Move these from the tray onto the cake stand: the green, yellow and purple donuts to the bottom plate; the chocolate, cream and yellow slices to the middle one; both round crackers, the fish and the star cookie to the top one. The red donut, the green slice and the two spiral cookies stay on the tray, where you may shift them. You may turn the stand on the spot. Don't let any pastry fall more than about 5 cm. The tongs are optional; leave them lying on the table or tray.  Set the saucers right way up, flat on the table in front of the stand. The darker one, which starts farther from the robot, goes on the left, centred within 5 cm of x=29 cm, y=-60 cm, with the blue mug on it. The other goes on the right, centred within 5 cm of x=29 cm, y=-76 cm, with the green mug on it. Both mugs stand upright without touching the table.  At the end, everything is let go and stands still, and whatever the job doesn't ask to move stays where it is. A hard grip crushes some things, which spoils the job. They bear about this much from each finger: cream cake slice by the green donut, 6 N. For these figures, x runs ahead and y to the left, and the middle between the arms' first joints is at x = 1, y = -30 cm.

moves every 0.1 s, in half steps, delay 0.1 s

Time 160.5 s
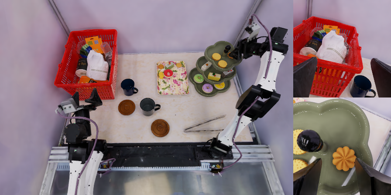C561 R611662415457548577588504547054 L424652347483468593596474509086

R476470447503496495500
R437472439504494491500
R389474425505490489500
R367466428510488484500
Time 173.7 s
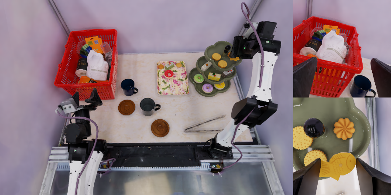C561 R609661404506569573600501491056 L424652347483468593596474509086

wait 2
R500510510498496500490
R502520517496494499490
R505536532494492501490
R508548541492490500490
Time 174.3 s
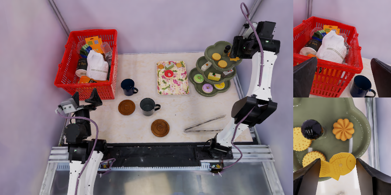C561 R609664406506570571600501491056 L424652347483468593596474509086

R507548537494490499490
R505542530499492498490
R499528514502492499490
R497524505502492499490
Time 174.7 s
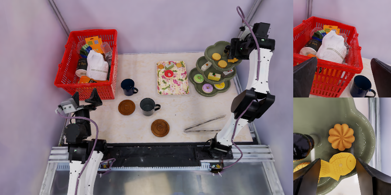C561 R611672410504574567600501492056 L424652347483468593596474509086

R495516503502492499490
R495500503507494498490
R496498499505494497490
R495498497504494499490
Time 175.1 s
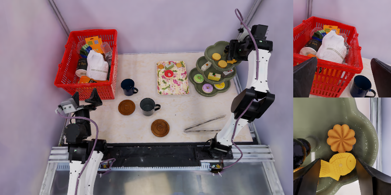C561 R611674411504574567600501492056 L424652347483468593596474509086

R495498497502494499490
R495498497502494499490
R495498495
R495498495
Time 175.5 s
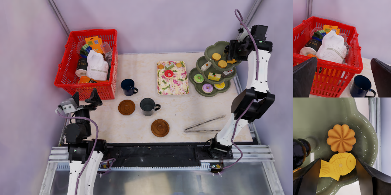C561 R611674411504573568600501494056 L424652347483468593596474509086

R495498495
R495498497
R495498497
R495498497
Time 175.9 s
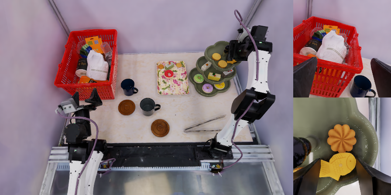C561 R611674411503573568600500495056 L424652347483468593596474509086

R495498495
R499498498500500502514
R502498500500500500510
R501498502500500500508
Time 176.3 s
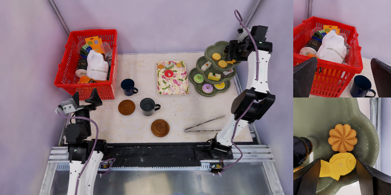C561 R610674411502573568600501496067 L424652347483468593596474509086

R505496503
R505496505
R505496505
R500488492496502501500
R497482479489500502500
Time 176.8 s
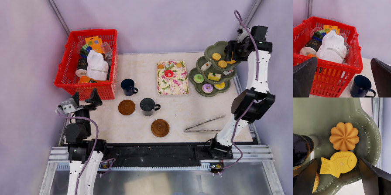C561 R610675410502574567600502496066 L424652347483468593596474509086

R495450464491500502500
R496426456496500501500
R491436453502496499500
R483452451505492497500
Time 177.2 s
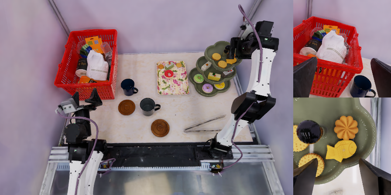C561 R609663405502573568600501496066 L424652347483468593596474509086

R451496439503484497500
R421516427505476495500
R392542418503470495500
R376546424507466496500
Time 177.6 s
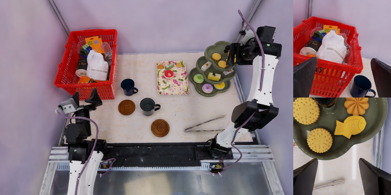C561 R600667390496576564600502504066 L424652347483468593596474509086

R372554436509464496500
R377566441507466496500
R377574447507468496500
R378576452507472496500
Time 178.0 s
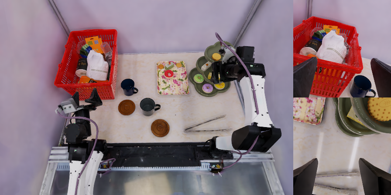C561 R578679375482577561597502526066 L424652347483468593596474509086

R381578456507476496500
R382578461507478498500
R378580462506480499500
R376582461508482500500
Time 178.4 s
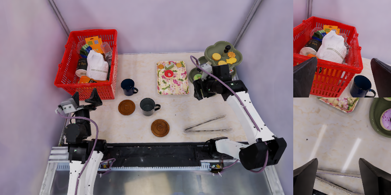C561 R558693362471579554589502546066 L424652347483468593596474509086

R370582460508480502500
R368580459508480502500
R370576460508480502500
R368580457506480501500
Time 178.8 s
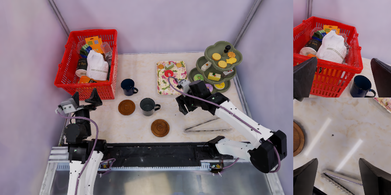C561 R537708349461580545577502563066 L424652347483468593596474509086

R388578462502484499500
R405572466501486496500
R434550482503494497500
R455536489503498497500
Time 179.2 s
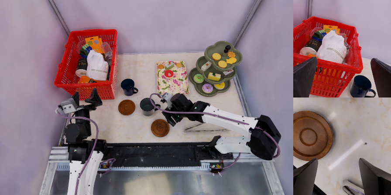C561 R523720340458583535567502575066 L424652347483468593596474509086

R475522500
R488514507504506499500
R493510511504508499500
R495510511505508497500
